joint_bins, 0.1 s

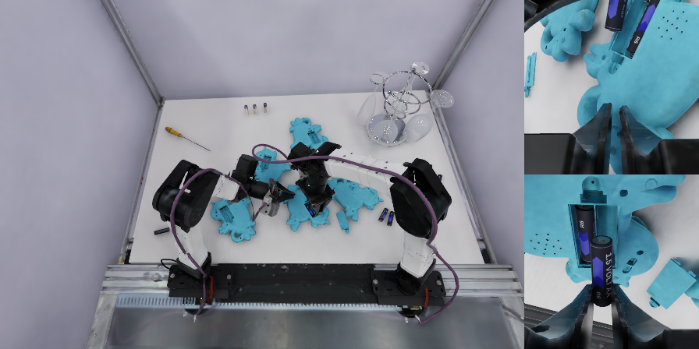R joints 46 110 81 -59 -1 18, 212 -56 61, -2 4 -100, 49 -87 -4, 13. L joints -25 105 38 18 67 91, 263 27 45, -15 -94 -29, -67 32 -67, 7. Camera -152 50 934, 48 8 -87, 4 -100 -6

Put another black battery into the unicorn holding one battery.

128 128 128 128 128 128 0 128 128 128 128 128 128 22
